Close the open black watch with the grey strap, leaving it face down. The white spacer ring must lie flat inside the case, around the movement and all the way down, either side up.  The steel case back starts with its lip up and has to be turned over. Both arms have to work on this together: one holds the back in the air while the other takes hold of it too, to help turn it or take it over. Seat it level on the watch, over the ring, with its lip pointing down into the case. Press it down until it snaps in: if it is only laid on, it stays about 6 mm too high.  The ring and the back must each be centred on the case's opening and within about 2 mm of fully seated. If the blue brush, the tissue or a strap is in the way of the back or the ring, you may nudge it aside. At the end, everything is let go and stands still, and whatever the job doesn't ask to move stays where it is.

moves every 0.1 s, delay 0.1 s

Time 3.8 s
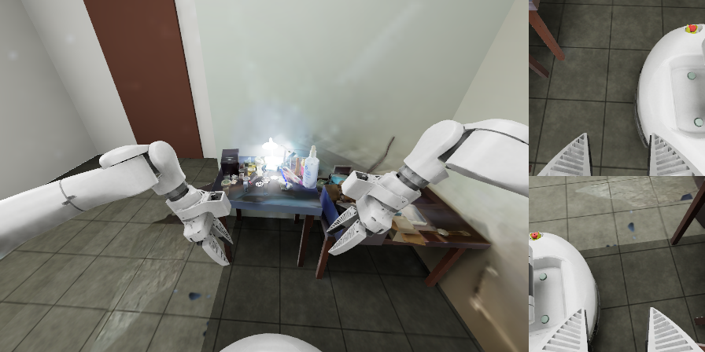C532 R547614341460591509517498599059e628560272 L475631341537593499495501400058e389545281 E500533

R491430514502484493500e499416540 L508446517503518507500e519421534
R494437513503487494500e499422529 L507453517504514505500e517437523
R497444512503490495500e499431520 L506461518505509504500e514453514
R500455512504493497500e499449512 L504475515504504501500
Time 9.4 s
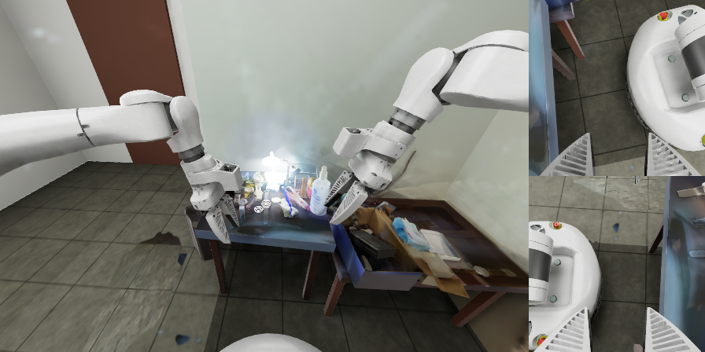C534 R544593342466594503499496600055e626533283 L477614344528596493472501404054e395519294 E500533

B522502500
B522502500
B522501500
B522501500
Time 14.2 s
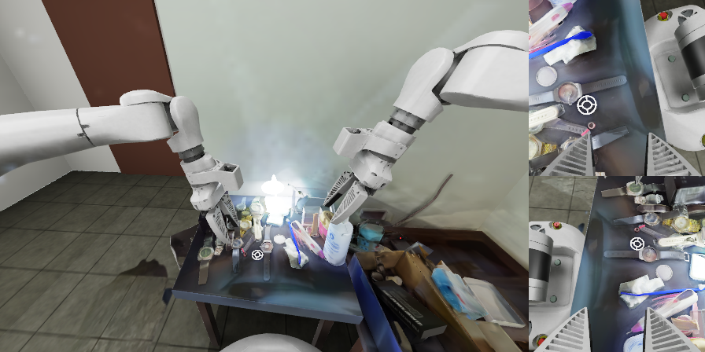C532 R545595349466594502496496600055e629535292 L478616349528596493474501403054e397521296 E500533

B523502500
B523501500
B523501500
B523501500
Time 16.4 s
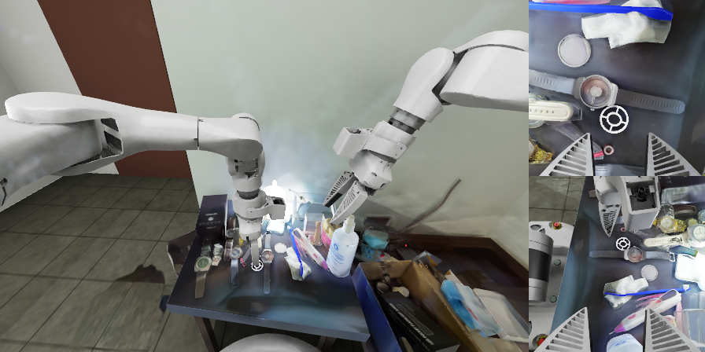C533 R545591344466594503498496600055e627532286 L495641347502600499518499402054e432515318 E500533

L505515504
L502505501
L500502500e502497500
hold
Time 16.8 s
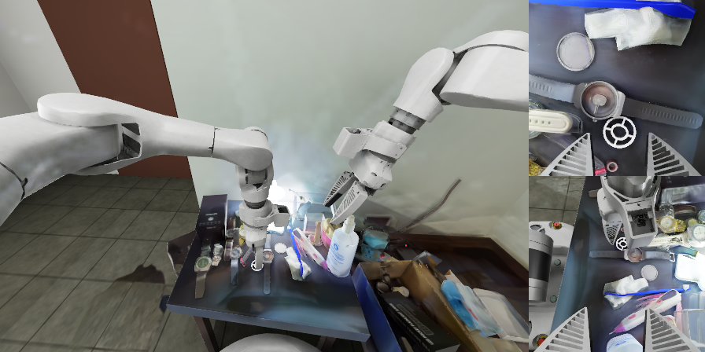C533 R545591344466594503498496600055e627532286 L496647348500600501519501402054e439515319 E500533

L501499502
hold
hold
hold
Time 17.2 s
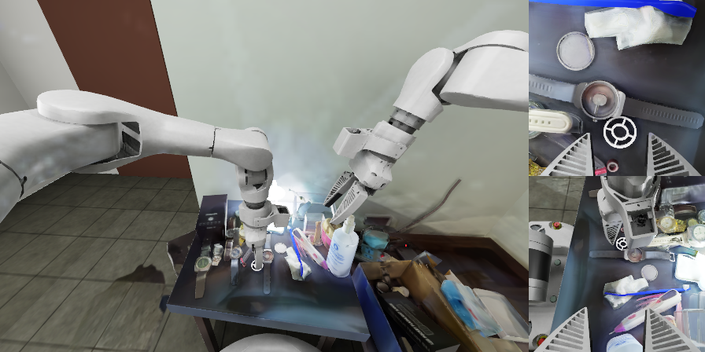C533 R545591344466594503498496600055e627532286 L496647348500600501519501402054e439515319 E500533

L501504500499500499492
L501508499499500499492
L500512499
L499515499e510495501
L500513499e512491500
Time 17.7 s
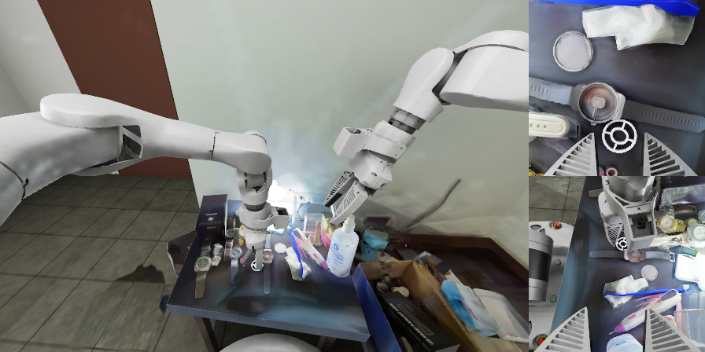C533 R545591344466594503498496600055e627532286 L496651348500600500519500402045e440516319 E500533

L505504505
L502504503
L500505500
L500505500e508492499
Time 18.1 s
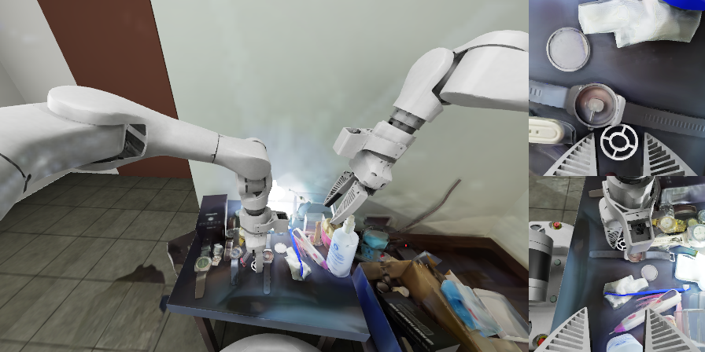C533 R545591344466594503498496600055e627532286 L496654348501600500519500402045e443514320 E500533

L499504500e510490499
L501501502
L501503501
L501503501
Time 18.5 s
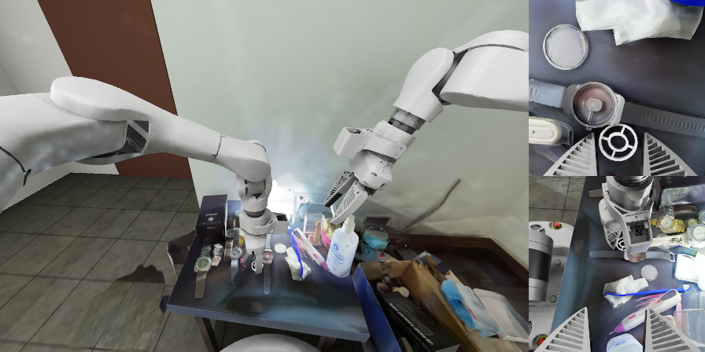C533 R545591344466594503497496600055e627532286 L496655348501600500519500402045e445512319 E500533

L500503501
L500503501
L500503501
L500502501
L500502501
L500503501
L500503501
L500502501
L500502501
L500503501
L500503501
L500502501
L500502501500500499487
L500503501500500499487
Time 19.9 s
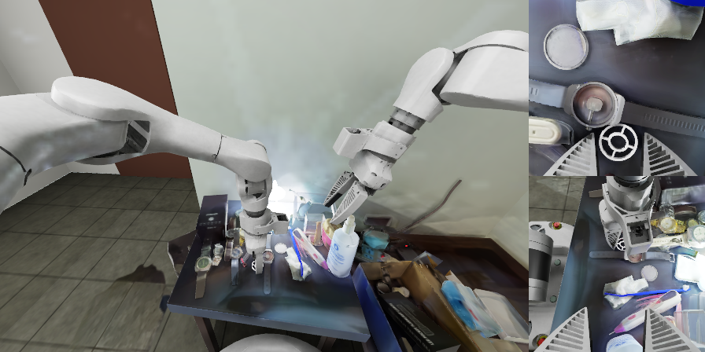C533 R545591344466594503498496600055e627532286 L496655348501600501519500402042e446512320 E500533

L500502499500500500493
L499501498
L499500498
L499500498
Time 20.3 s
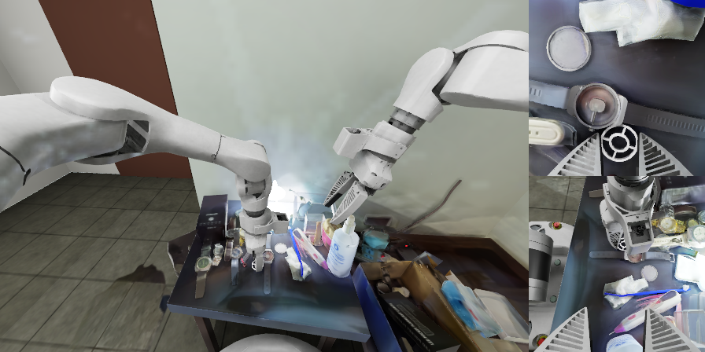C533 R545591344466594503498496600055e627532286 L497655349501600501519501402036e445512319 E500533

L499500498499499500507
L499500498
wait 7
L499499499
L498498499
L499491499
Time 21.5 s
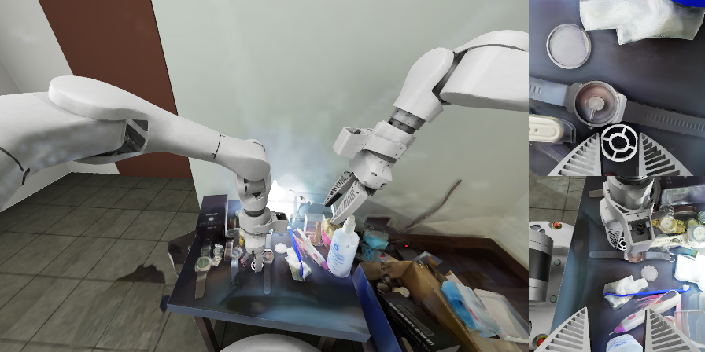C533 R545591344466594503498496600055e627532286 L496654348501600500520500402036e445511319 E500533

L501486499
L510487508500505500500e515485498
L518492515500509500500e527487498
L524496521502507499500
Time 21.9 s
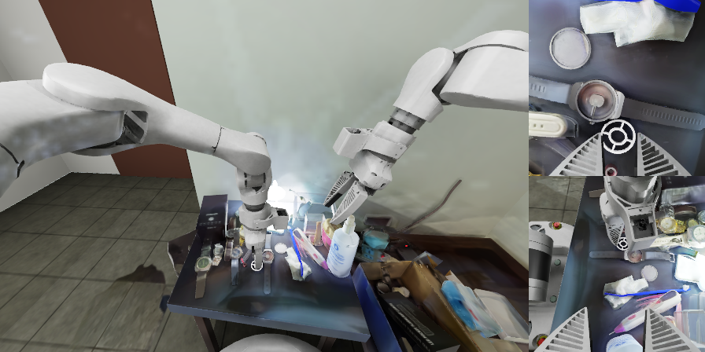C533 R545591344466594503498496600055e627532286 L497650349501600499517499401032e447508319 E500533

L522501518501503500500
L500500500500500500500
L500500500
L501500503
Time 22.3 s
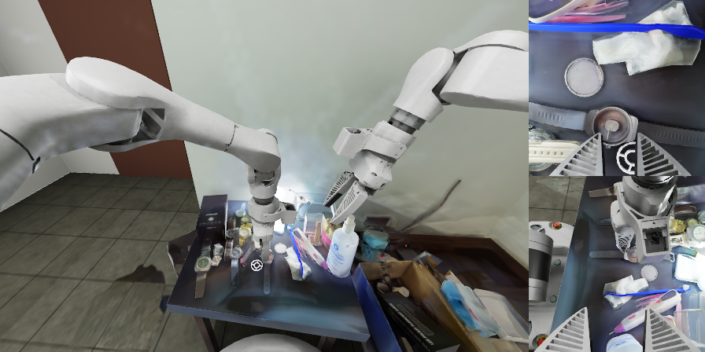C533 R545591344466594503498496600055e627532286 L502649353501600500513500401032e454507319 E500533

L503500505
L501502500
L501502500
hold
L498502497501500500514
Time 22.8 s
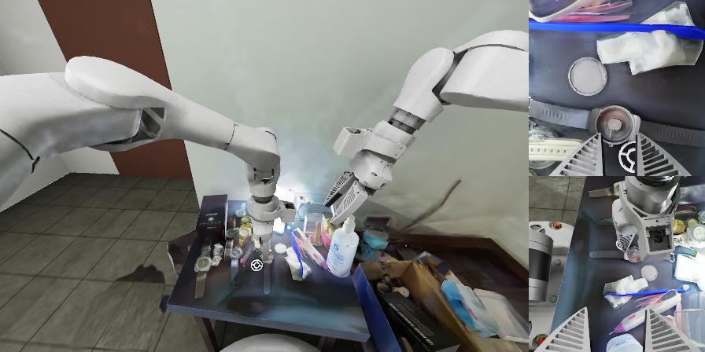C533 R545591344466594503498496600055e627532286 L502648354501600500514500401032e453507318 E500533

L494502494501499501514
L488502487500497501508
L484502483500496501500
L486506486500497500500
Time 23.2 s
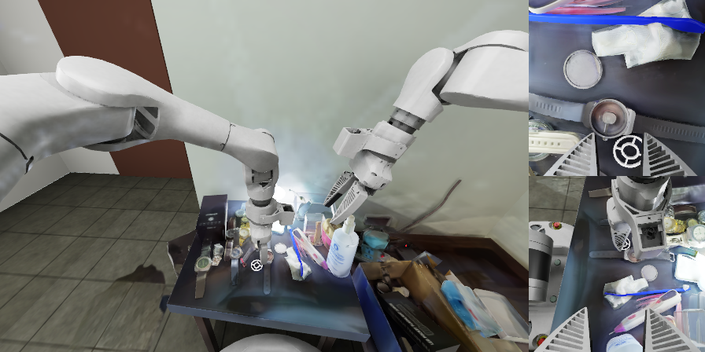C533 R545591344466594503498496600055e627532286 L500649352501600501516501401044e451507318 E500533

L490509491
L496510495e503500500
L499510497e508499500
L503503502
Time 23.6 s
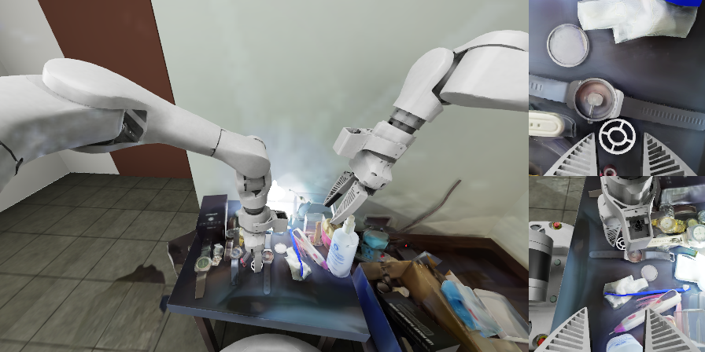C533 R545591344466594503498496600055e627532286 L496652348500600501518501402044e447507319 E500533

L502500502
hold
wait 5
L500503501500499500500
L500506501
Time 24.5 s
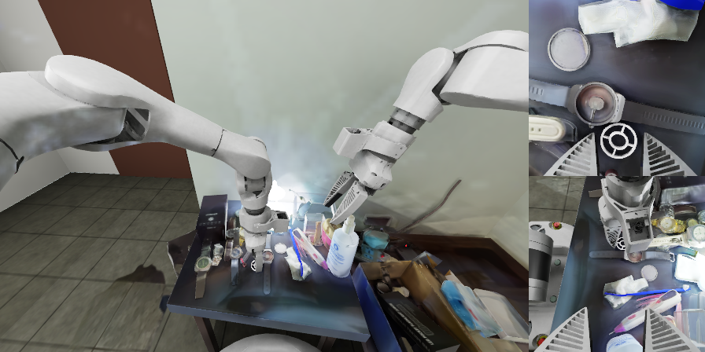C533 R545591344466594503498496600055e627532286 L496652349501600501518501402044e448507318 E500533

L500507500
L500506498
L500505499
L499504499
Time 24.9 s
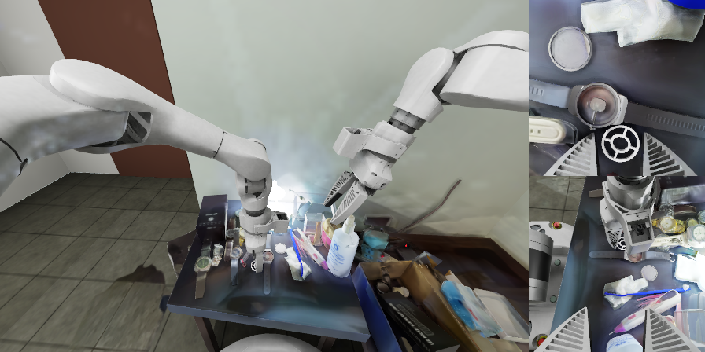C533 R545591344466594503498496600055e627532286 L496654349501600501519501402044e449508319 E500533

L499503500
L499503500
L500502500
Le504499500
hold
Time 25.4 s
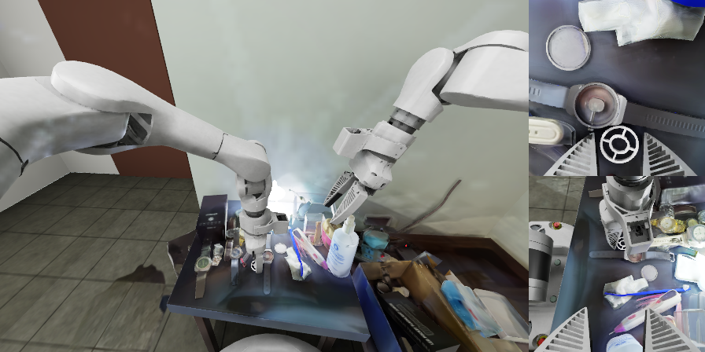C533 R545591344466594503498496600055e627532286 L496655349501600501519501402045e449508319 E500533

hold
hold
hold
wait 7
L499502500499499500488
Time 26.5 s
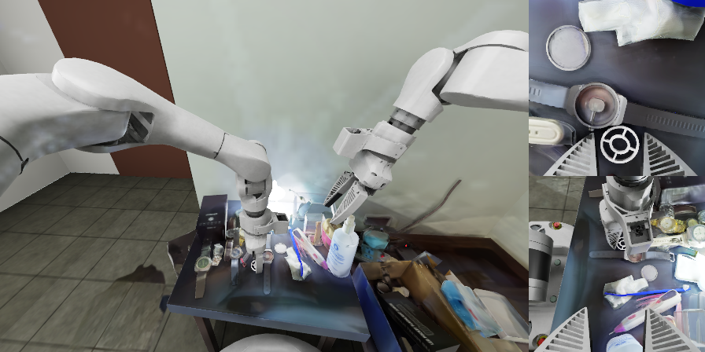C533 R545591344466594503498496600055e627532286 L496655349501600501519501402045e450508319 E500533

L499502500499499500488
L500501500500500500494
hold
hold
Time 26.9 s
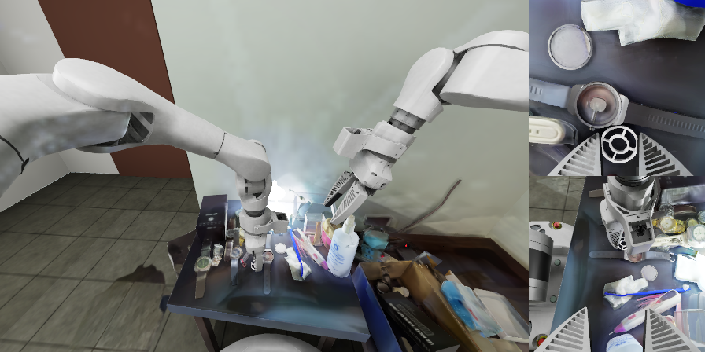C533 R545591344466594503497496600055e627532286 L496655349501600501520501402036e450508319 E500533

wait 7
L500500499
L500499499
L500498499
L500497499
L499498499
hold
hold
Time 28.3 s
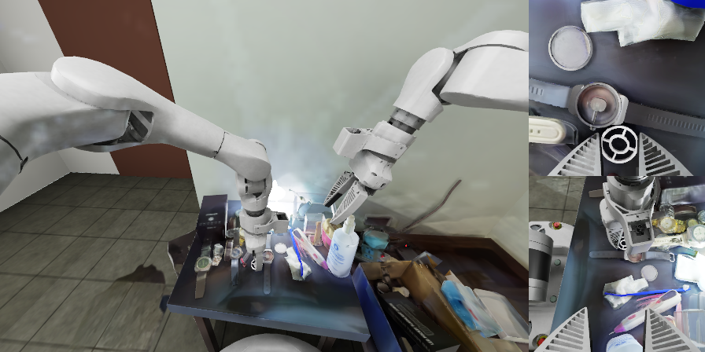C533 R545591344466594503498496600055e627532286 L496654349501600501519501402036e449507319 E500533

hold
L498499498
L497499498
L496494498
L496490498
L502488502499501500500
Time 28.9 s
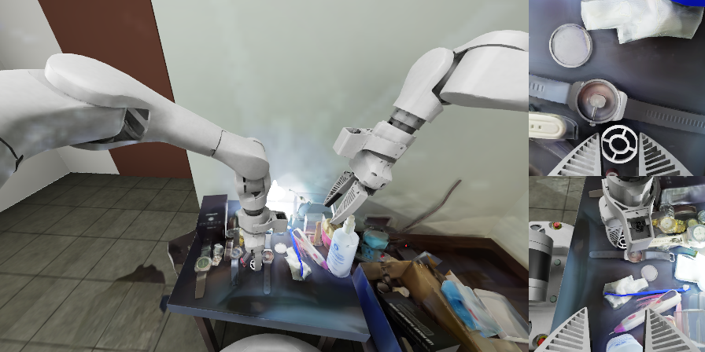C533 R545591344466594503498496600055e627532286 L495653349501600501519501402036e449506318 E500533

L508489506499502500500
L514493514501504501500
L518496516501505501500
L519500514
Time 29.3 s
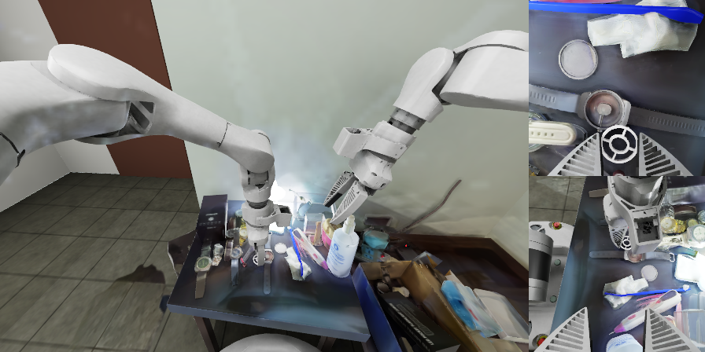C533 R545591344466594503498496600055e627532286 L499649351501600501516501401036e452505318 E500533

L518503513
L514505508
L510504505
L505503502
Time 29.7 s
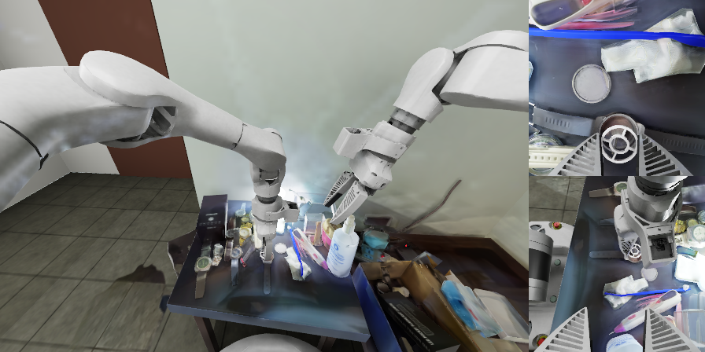C533 R545591344466594503498496600055e627532286 L504649356500600501514501401036e459506318 E500533

L503501501
hold
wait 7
L500503500
L501504500
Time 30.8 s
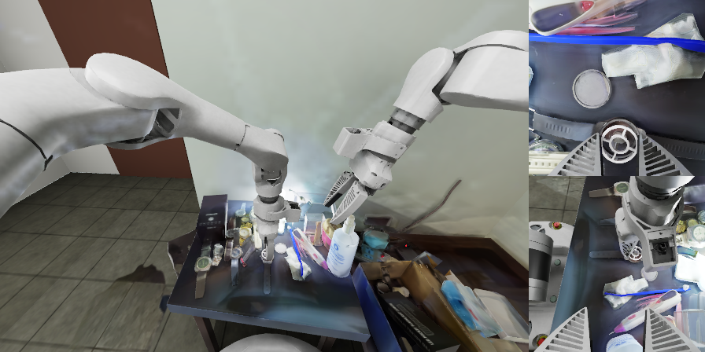C533 R545591344466594503498496600055e627532286 L505649356500600501514501401036e460507318 E500533

L501506500
L500506500
L500505500
L499504501
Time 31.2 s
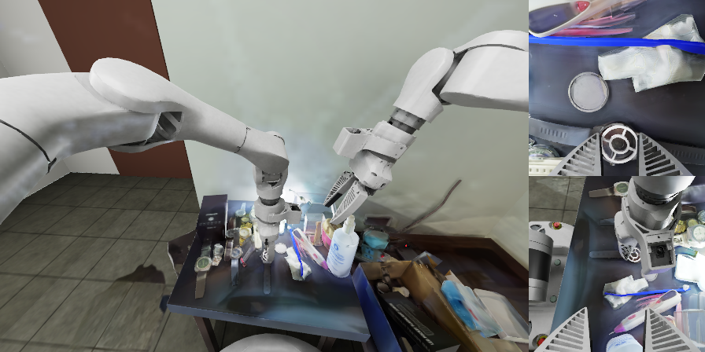C533 R545591344466594503498496600055e627532286 L506651356501600500514500401036e461508318 E500533

L499503502
L498501502
L498501502
L498501501
L498501501
hold
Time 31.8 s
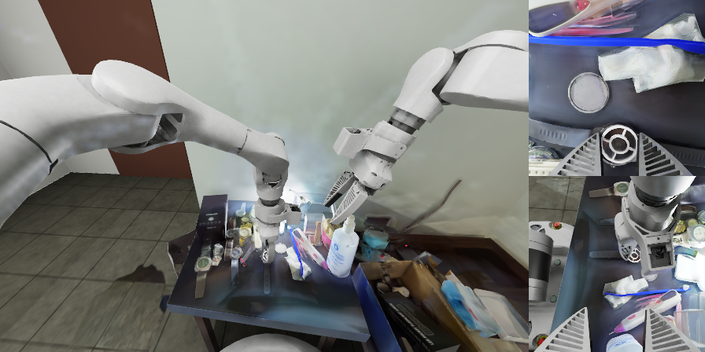C533 R545591344466594503498496600055e627532286 L506652356501600501514501401036e461509318 E500533

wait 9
L500500500499500500505
L500500500499500500505
hold
hold
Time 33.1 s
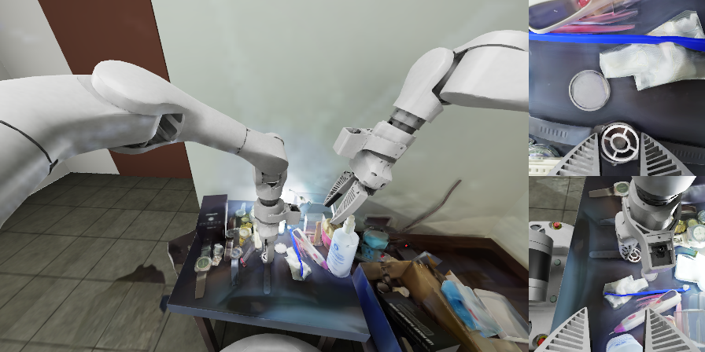C533 R545591344466594503498496600055e627532286 L506652356500600500514500401039e461509318 E500533

hold
hold
L500500501500500500506
L500500501500500500506
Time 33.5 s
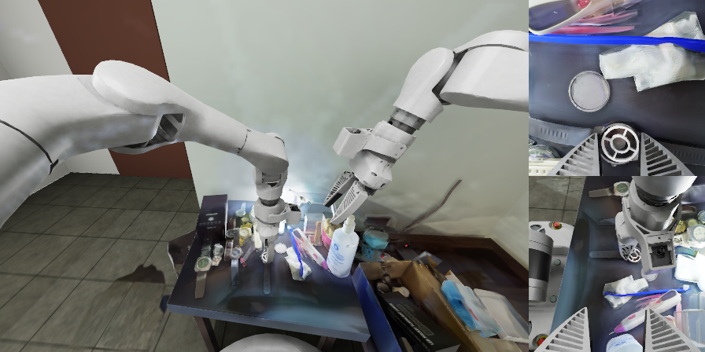C533 R545591344466594503498496600055e627532286 L506652356500600500514500401040e461509318 E500533

L500501500
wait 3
L500498500
L500494500
L499489500500500500507
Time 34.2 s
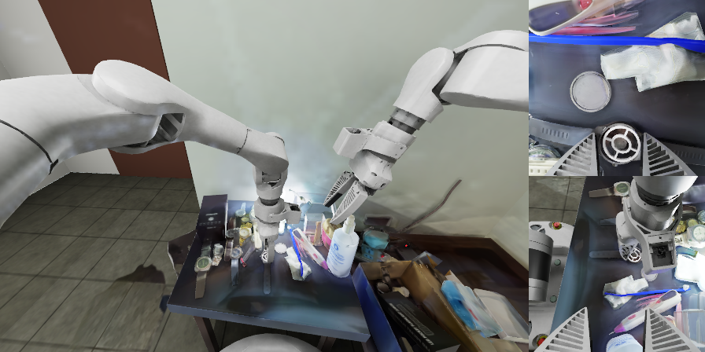C533 R545591344466594503498496600055e627532286 L506651356500600501514500401044e461508318 E500533

L499486498500500500507
L499487498499499500506
L499490499
L499494499
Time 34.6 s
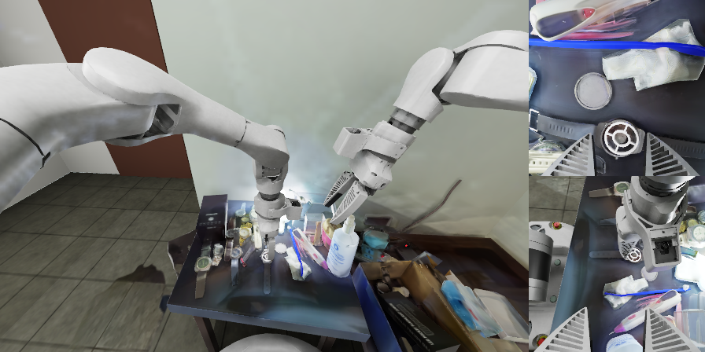C533 R545591344466594503498496600055e627532286 L506647356501600501513500401051e460505317 E500533

L499497499
L499499498
L499500498
L499500498
L499500498
hold
